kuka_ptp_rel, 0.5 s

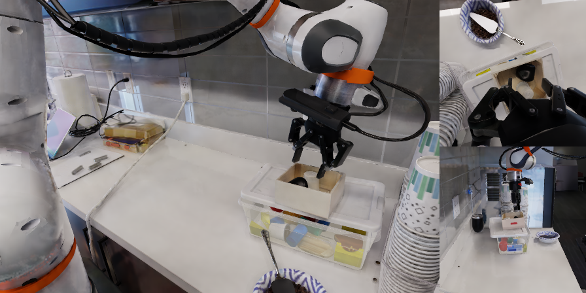R joints -13 12 -8 -116 14 118 -19, 526 -133 223, -12 22 -97, 15 97 20, 66. Camera -28 -399 552, 65 64 -41, 68 -73 -8

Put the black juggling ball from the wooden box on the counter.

PTP_REL {A1 0.30, A2 -0.13, A3 -0.24, A4 -0.18, A5 0.07, A6 0.24, A7 0.06}
GRIP(66.4)
